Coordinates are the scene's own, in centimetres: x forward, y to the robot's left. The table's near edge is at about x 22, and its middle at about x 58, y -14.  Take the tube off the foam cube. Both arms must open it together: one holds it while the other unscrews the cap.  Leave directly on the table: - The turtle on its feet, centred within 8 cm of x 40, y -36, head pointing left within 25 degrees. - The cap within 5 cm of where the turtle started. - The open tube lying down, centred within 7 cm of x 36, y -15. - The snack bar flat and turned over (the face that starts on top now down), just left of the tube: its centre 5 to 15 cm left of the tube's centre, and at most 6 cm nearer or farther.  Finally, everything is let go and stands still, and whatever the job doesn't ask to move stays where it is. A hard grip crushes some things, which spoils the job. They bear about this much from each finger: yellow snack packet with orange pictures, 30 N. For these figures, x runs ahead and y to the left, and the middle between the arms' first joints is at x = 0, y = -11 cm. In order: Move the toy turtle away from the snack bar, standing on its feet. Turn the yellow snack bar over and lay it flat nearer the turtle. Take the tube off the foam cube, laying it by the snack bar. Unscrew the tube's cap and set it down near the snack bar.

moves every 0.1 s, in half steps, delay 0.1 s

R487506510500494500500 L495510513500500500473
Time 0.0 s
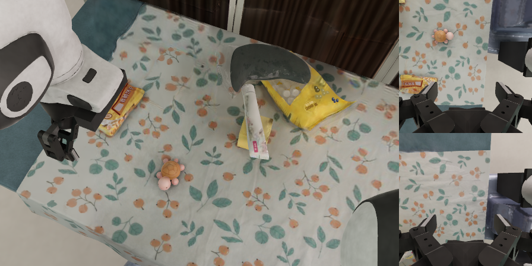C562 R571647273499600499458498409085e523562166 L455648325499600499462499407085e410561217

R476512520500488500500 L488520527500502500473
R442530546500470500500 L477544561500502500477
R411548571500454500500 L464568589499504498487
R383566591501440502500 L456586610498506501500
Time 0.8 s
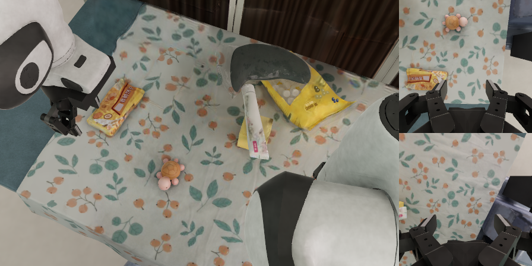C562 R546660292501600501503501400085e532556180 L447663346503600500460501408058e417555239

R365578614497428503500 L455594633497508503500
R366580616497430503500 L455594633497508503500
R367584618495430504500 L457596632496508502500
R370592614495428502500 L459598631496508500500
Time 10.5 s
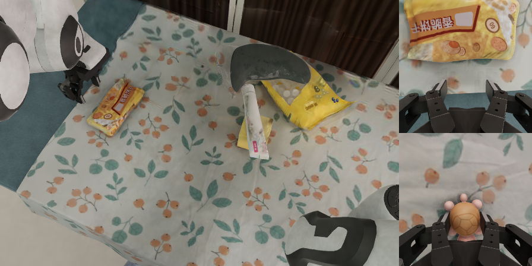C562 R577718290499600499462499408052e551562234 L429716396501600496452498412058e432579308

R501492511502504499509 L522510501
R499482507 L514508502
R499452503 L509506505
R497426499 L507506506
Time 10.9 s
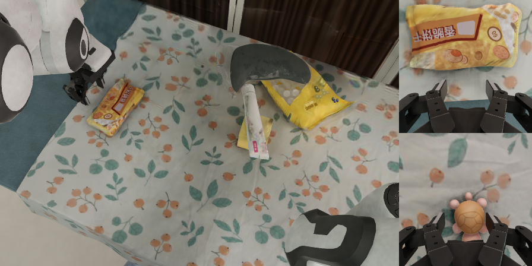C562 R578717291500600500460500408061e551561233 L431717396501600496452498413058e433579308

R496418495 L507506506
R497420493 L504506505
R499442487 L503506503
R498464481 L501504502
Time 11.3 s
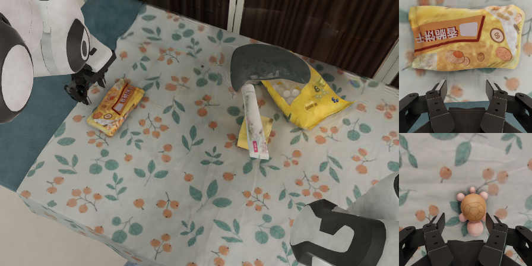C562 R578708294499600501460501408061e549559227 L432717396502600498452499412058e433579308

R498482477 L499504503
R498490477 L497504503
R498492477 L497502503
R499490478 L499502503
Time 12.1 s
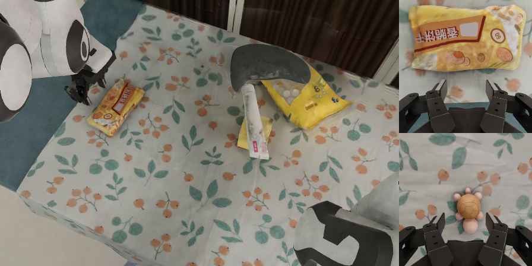C562 R577706291500600500460500408061e547557222 L432717396503600498453500412058e433579308

hold
hold
hold
hold
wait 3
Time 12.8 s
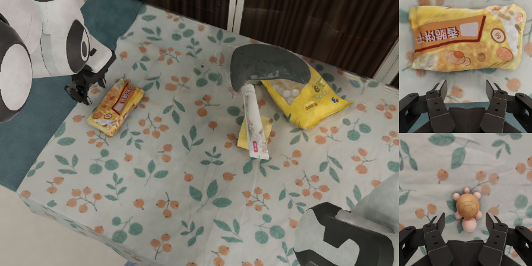C562 R577705291500600500460500408061e547557221 L432717396503600498452500412058e433579308

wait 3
R485504507501502502500 L508500494
R469504514504504505500 L517498488
R426504531508510512500 L535498475500504500500
R388504549513516518500 L551496463500510500500
R355504562516518521500 L568496447500516500500
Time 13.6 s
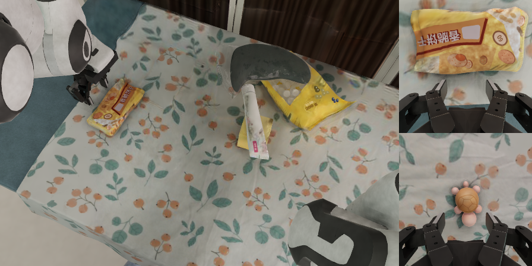C562 R570706293495600502456499410061e545557222 L435718396503600498450500413058e434579308

R340504568520518524500 L577492432500522500500
R338504569522518523500 L577488419500524500500
R341506570522520523500 L573486410501524502500
R344506573522520523500 L566482404501524502500
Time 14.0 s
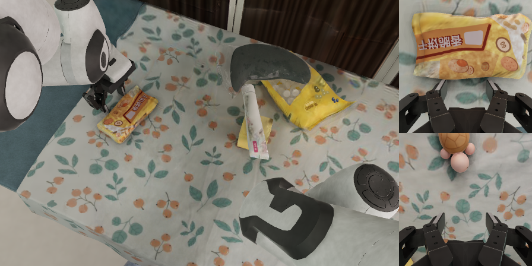C562 R544705303483598512446501416061e540557225 L447719389504600497442500419058e437577306

R346508577520520524500 L563480401502522504500
R347508579520520524500 L557480399502520504500
R347510579520522524500 L555480398502518504500
R353514578519522522500 L553482395502514504500
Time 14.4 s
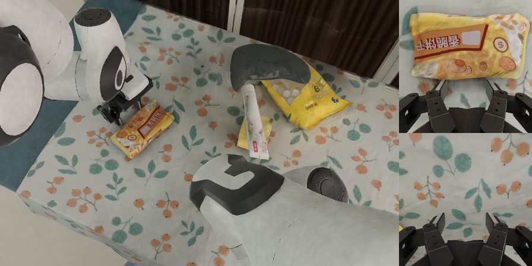C562 R519705312472593524437500423061e535560231 L458719378504600496433500426058e440574301

R359518575518520520500 L550482394503510503500
R389536566514516516500 L550484392503506503500
R418550557509512511500 L547484391501504502500
R453570546506506504500 L540484394
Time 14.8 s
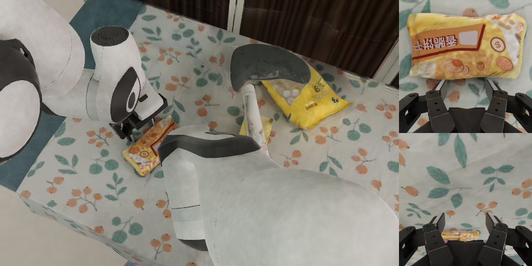C562 R499706321464587534430499428061e532565241 L467719365504600496429500430058e442570296

R474582538 L532484397499500498500
R491574528 L526488407499500498500
R498562519 L521490411497498497500
R500540513 L521496425496496495500
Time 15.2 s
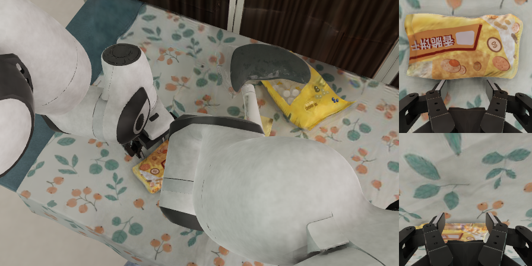C562 R496716324463586535429499429061e531571250 L473719354505600494427499431058e443568292

R498522510 L521500435496496495500
R499508507 L521502444496496495500
R498504505 L521502451498496495500
L518500457
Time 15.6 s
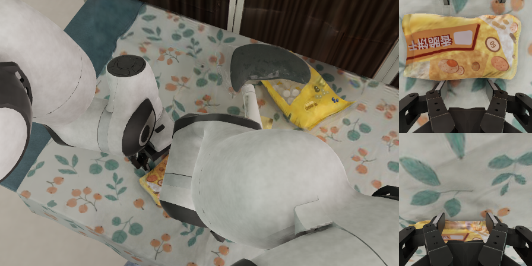C562 R496718325464586535429499429061e530573253 L478720347507599492428499430058e443567290

L515500460498498496500
R500504500 L506500464
L504500465
L501500469
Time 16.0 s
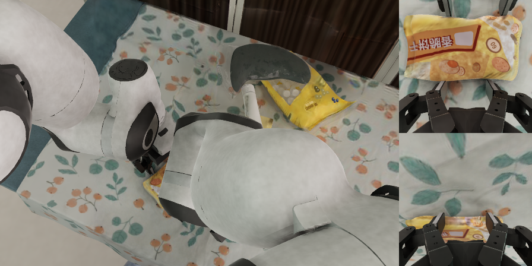C562 R496718325464586536429500429061e530574253 L479720346509599492429500430058e444567290

L501500469
L501500469
L501500469
L500500471
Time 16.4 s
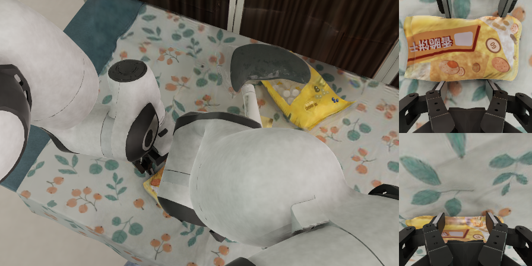C562 R496719325465587536429500429061e530574253 L479720346509599492429501429058e443567290

L501500473
L499500474
L500500476
L501500478
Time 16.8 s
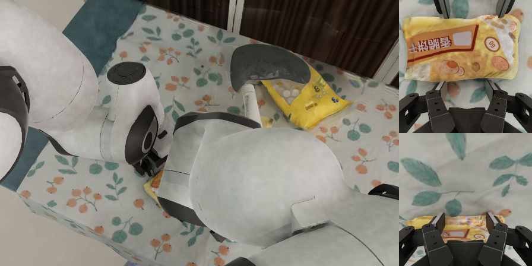C562 R497719325465587535429500430061e530574253 L479720345509599492429501429058e443567289

R496500502 L502500479
R497500503 L502500481
R497498503 L501500482
R497498503 L501500482
R497498503 L501500482
R497498503 L501500482
R497498503 L501500482
R497498503 L501500482
R497498503 L501500482
R497498503 L501500482
R498498501 L506496484
R500498500 L512492488
R502498499 L514482487493502499500
R503498497 L515470484491502495500
R503498497 L518458481488502492500
R505498496 L519450478485504491500
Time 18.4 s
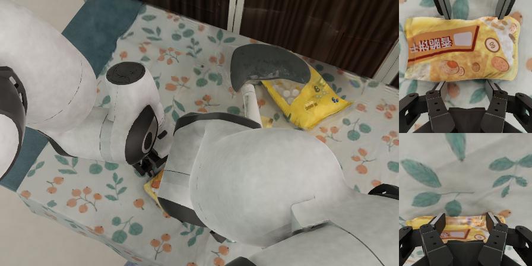C562 R497719325466587535429500430061e530574253 L480719344511599492430502429058e442566288

R505496496 L522446475484504490500
R505494496 L525446473484504490500
R506492495 L530448469484504490500
R506490493 L531452466484504490500
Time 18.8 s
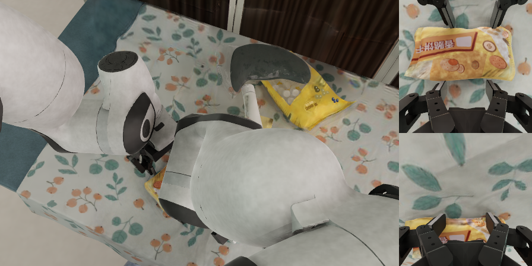C562 R498720324466587535429500430061e530574253 L482712343516598487430502429058e439563284

R507488492 L533456465484502490500
R510488489 L535462462482502490500
R515486484 L538466458482502490500
R519484478 L539468456482502490500
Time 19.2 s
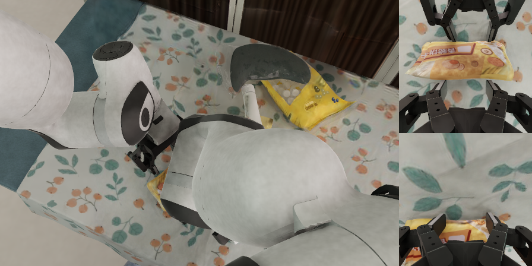C562 R498720324465587535429500430061e530574253 L485706340521596482429502429058e438560280

R525482473 L541474455482502490500
R527480468 L541478455482502490500
R531478466 L539486456484502490500
R532476464 L534490458484502490500
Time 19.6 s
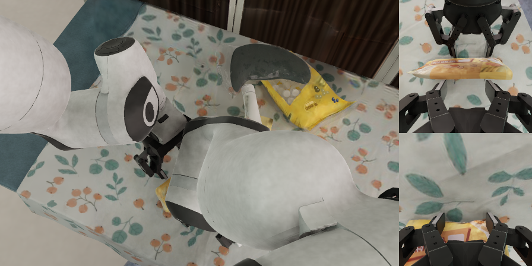C562 R500719322464587535429499430061e531573252 L491702333526594476430501429058e437559276

R535478462 L532494464487502491500
R535478460 L527498468487502491500
R536480459 L526502471489502490500
R536482459 L526506475489502490500
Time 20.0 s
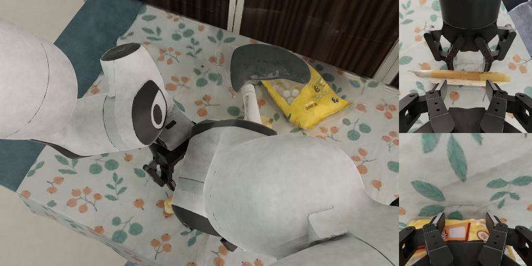C562 R502718320464586535429499429061e532571250 L497701326530590470429500430058e438559275

R541482455 L516490493492500493500
R543482450 L508472507
R548480445 L493450523501500497493
R550480442 L483430534505498496493
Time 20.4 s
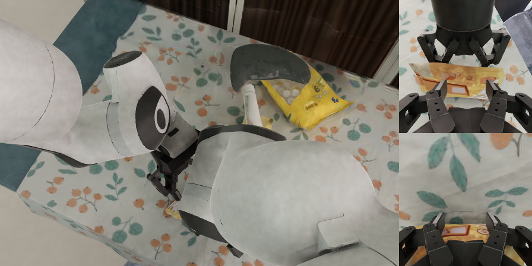C562 R505718317464586535429499429061e533569248 L499701322532589466429499430055e438558274

R552478441 L465420544509496496500
R554478440 L448420550512494497500
R553478438 L433426550514494496500
R553478438 L424430546516494497500
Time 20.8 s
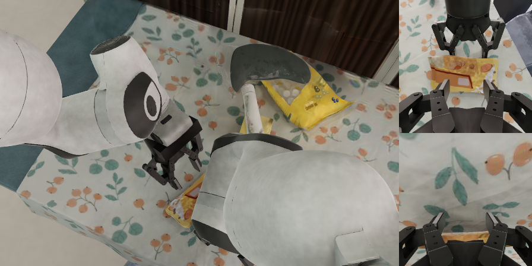C562 R511718312464587535429499429061e534567244 L495692328535589472431504428050e435556267

R551452439 L421434543516496497500
R549426443 L422434542516496497500
R547400468499480487500 L431440536514496498500
R543382489495460478500 L438444533513498499500
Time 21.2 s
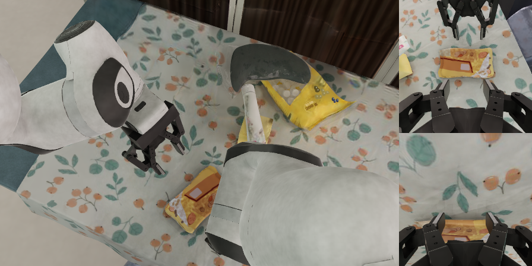C562 R517713308464587534431500427061e535563238 L486685333539590480434512426050e431554260

R532390518491440467500 L455458523508500499500
R526404532492432462500e502468413 L468470517
R524428524490440463500e505478438 L477480513
R527438536490432458500 L483486510
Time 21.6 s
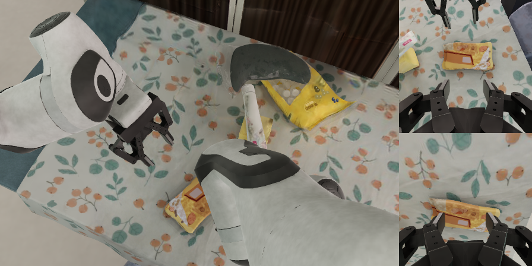C562 R519701313466591524452505412061e536559228 L483681334540590483435515426050e429554255

R528454527491448465500 L483488510
R530452546492440462500 L483486512
R530450561493432461500 L485486511
R528450575494426463500 L492488510
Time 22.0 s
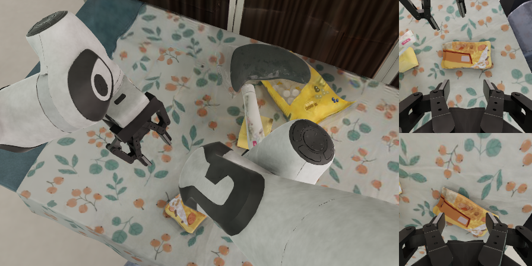C562 R521694320479597510486507401061e537558227 L481681335539590483434515426050e428554254

R527460589495422465500 L500492509
R526470596495418469500 L503496507
R526484600495412474500 L504498505
R526492605497410479500 L503502503
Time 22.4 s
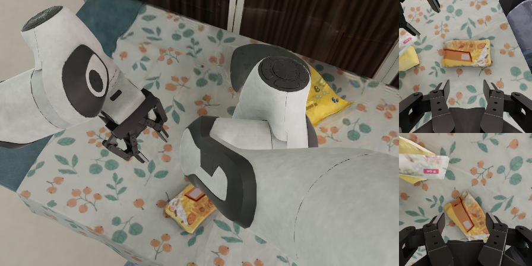C562 R524687333493600502530504405061e538561233 L480679336539590483434515427050e428553254

R527500608498408486500 L503502501
R529504612499406489500 L503504501
R532508613499404492500 L503504501
R534510614500404496500 L501504502
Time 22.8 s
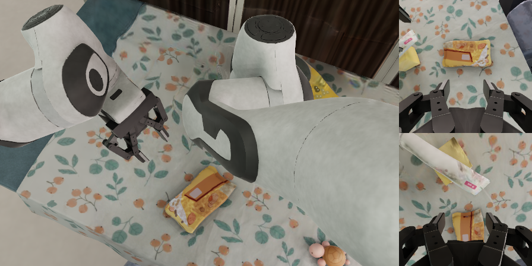C562 R528686348499600500571501429061e540567244 L480679336539590483434515427050e428553254

R533512615499402498500 L501504502
R529512617500402500500 L501504502
R525510614500406500500
R522508611500410500500
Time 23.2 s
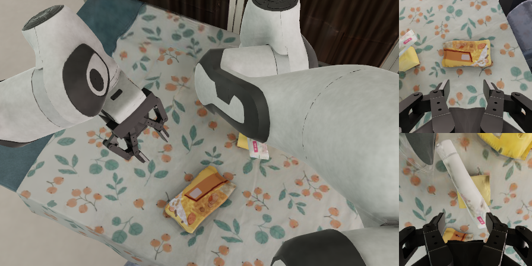C562 R533688363500600500596500472061e543575255 L480680336539590483434515427050e428554254

R515506592500428500500
R509504573500446500500
R504502547500468500500
R499498527500482500500
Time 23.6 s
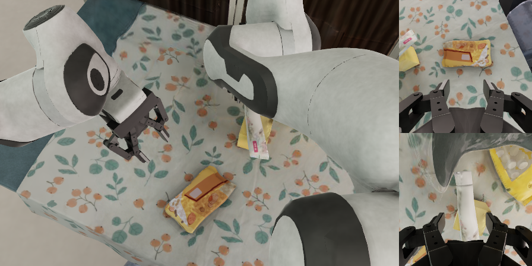C562 R536689374500600499600500502061e546583262 L481680336539590483434515427050e428554255

R498494514501490502500
R496492506500494500500
R497492503
R498492501
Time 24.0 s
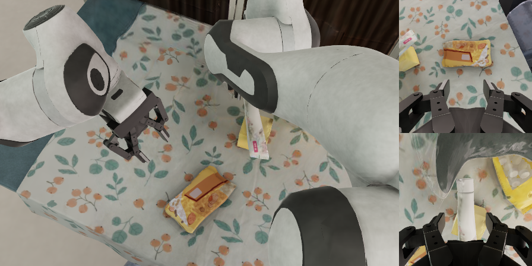C562 R535689376500600499600500505061e546585264 L481680336539590483434515427050e428554255

R498494501
hold
hold
hold
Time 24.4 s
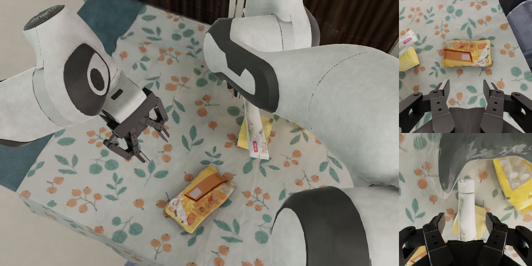C562 R535689376500600499600500506061e546586264 L481680336539590483434515427050e428554255

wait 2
R500512496
R503524492500498500500
R504548489
R503566488503496501500
R503570492
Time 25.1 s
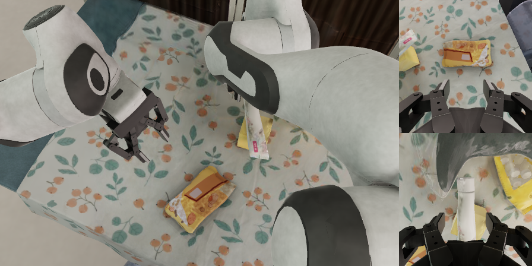C562 R536693375500600498600500507061e547587265 L480680336539590483434515426050e428554255

R502568495
R504550498
R503534501
R505518502
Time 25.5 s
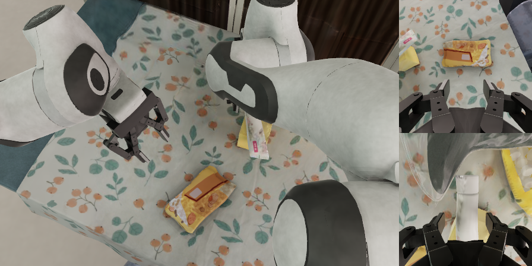C562 R535702374499600498600501508061e548589267 L480680336539590483434515426050e428554255

R505508502
R505504502504500498460
R505504502504500498460
R506504499504500498460
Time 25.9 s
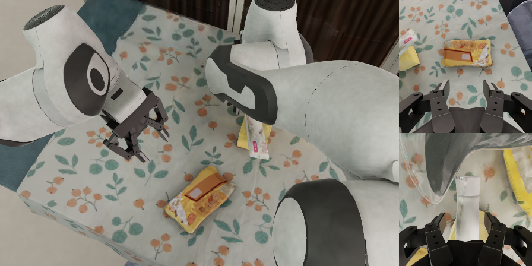C562 R535703375499600499600501508048e548590267 L480680336539590483434515426050e428554255

R504504498503500497460
R501502497501500497462
R500498496499500498471
R499482494499500498473
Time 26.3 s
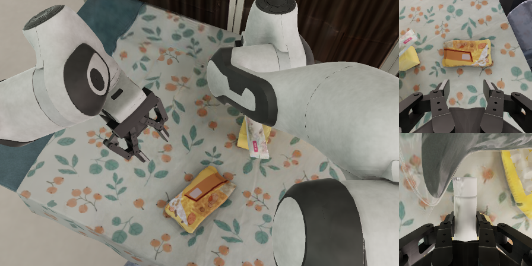C562 R536703375500600500600500509027e548590267 L480680336539590483434515426050e428554255

R500464496499502498473
R498428486503496501473
R494396476506492504490
R483396444516478510490
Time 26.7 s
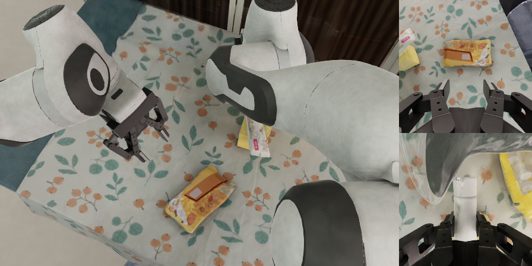C562 R536698375501600502599499511027e547586264 L480680336539590483434515426050e428554255

R473406411524466518490
R467436383530458522490 L510488507496502495500
R467458365531452521490 L518476511491506489500
R468472358533452520490 L538454525480512476500
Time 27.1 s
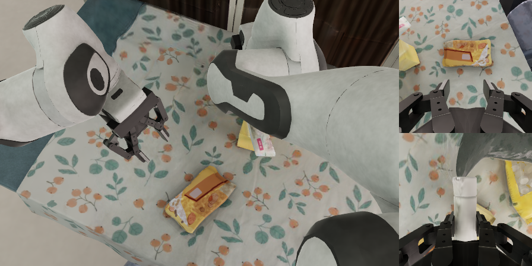C562 R532688366490598516595505531027e549574252 L481679336540590483434515426050e428554255

R467474361535450519490 L552436538471518465500
R470474366537450518490 L565428552467522456500
R475472377535454515490 L569430561465524452500
R485474408527466507490 L554456550474518461500
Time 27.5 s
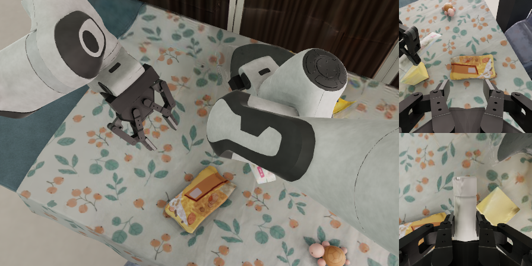C562 R526686347472592528583509555027e551564238 L488668339551580468431515430050e428554261

R486474421527468507490 L558464546474518461500
R486476445520474506490e499478445 L545480530480514472500
R479472444524470509490e507480444 L555470530478516466500
R482474460521476508490 L542474525485514472500
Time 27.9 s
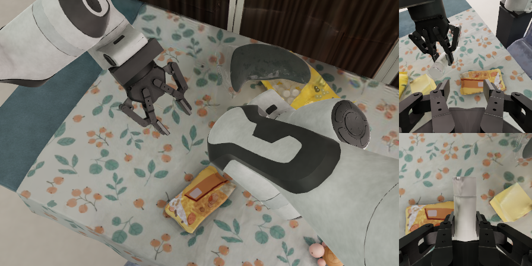C562 R524685335464587533573505568027e552560228 L494664343557570456428516432050e430557272

R481474463522478510490 L549486515486512474500
R479472468520478511490 L554502502489510476500
R477472484518484510490 L555512490491508480500
R479470503513490509490 L554518484494506483500
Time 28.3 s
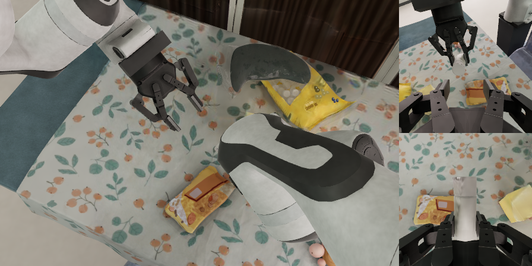C562 R524686326459584535565501576027e554558223 L500664343560563451427517434050e432559278

R480470518509496509490 L540510491496504486500
R478468525509498509490 L527504501499502487500
R479468527509500509490 L517498508501502488500
R479468527507500510490 L512496512502500490500
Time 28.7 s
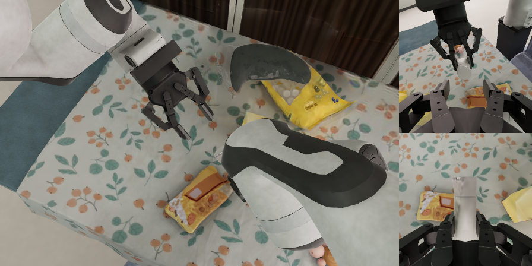C562 R523686325458583535563500577027e555558222 L503666341560561448426517435050e433560280

R483470525506500508490 L511496510502500490500
R490476522505500506490 L511496510502500490500
R495486513 L509498511502500490500
R497494503 L506500508501500493500
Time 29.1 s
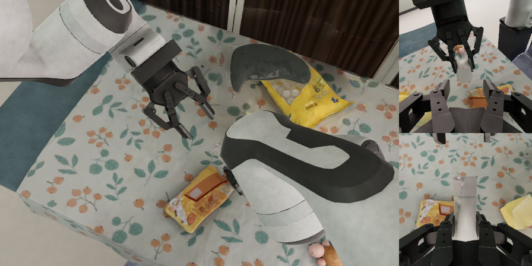C562 R521682329455581538564499577027e557558221 L504666341562560449427520435050e433560280

L503500507
R498502496 L502500504
R498504496
R500504496
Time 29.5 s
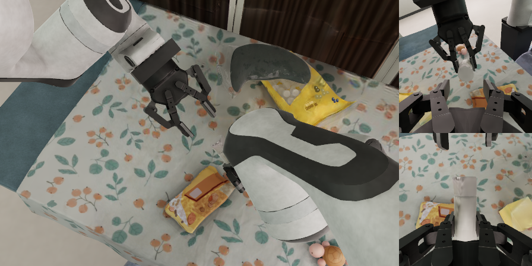C562 R521681329454580538564500577027e557559221 L505666342563559449427521435050e433560281

R501502497
R501502497
R504502498
R504502498
R504502498
R504502498
L507506490499500503495
L514512483499500503495
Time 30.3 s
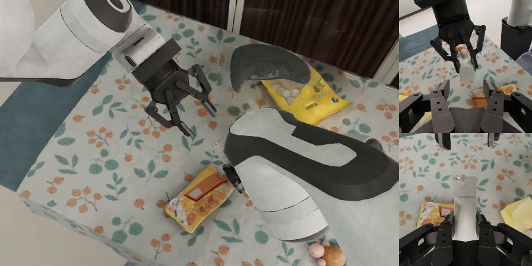C562 R521682329454580538564500577027e557558221 L505666342563559449427522435049e433560281

L527522472
L534534465
L538542463
L536546464
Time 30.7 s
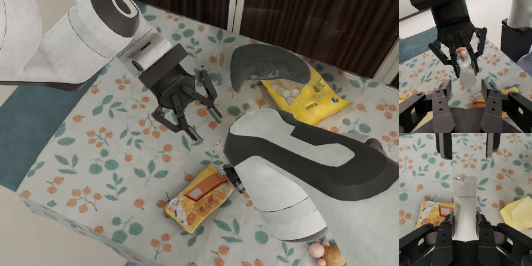C562 R521682329454581538563500577027e557558221 L509668339563558448427521435045e434561282

L528540470
L519532478
L507522486
L501516493
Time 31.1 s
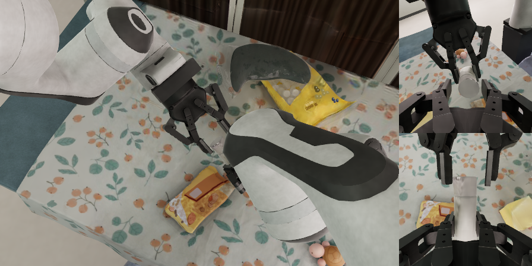C562 R521682329455581538563500577027e556558221 L514672335562558447427520435045e436561282

L499514494505498502460
L499514494505498502460
L499514494505498502460
R493500499 L500512496505498502468
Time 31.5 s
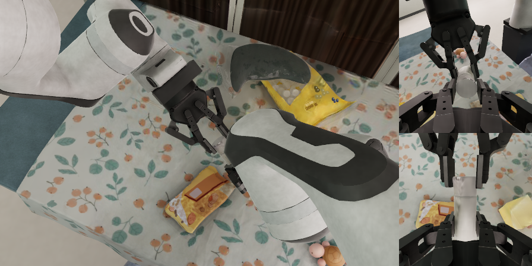C562 R522682329455581538564500577027e556558221 L514672335563557447427520435031e436561282

R492498501 L498510496505500502469
R493498503 L499508498505500502469
R491496504 L498506501494490511490
R492496506 L496504502484480518490
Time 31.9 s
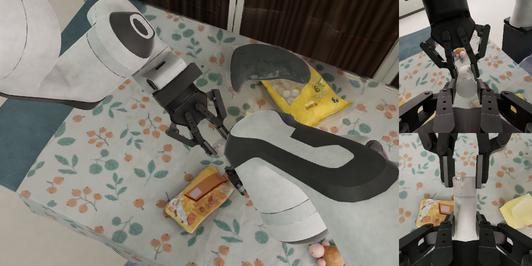C562 R522682328455581537564500577027e556558221 L514673334562559448427520435031e436561281

R492496506 L496504502461462535490
R494496505 L499504503445446547490
R494496505 L501504502430434558490
R496496506 L501504502422426564490
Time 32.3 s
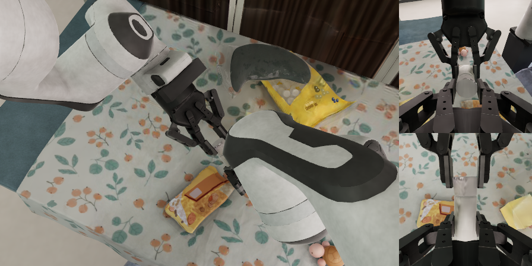C562 R522682328455581537563500577027e556558221 L513673334563559449442492419031e436560280

R496496506 L501504502419424568490
R498496505 L499504503417422569490
R498496505 L497500503415422569490
R500496504 L495498502415422569490
